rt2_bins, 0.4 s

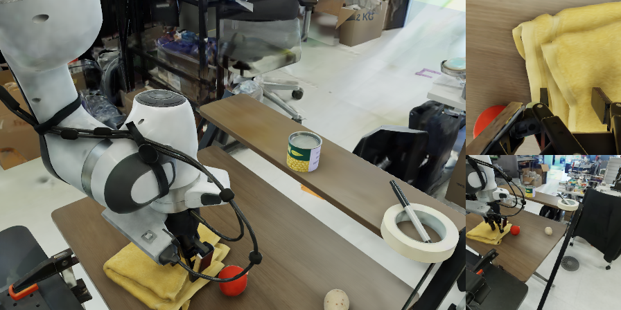R 519 62 28, 2 -1 -100, -14 99 -1, 50. Camera 252 -408 638, 52 64 -56, 78 -63 0

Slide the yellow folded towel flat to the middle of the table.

0 121 127 176 128 128 127 114
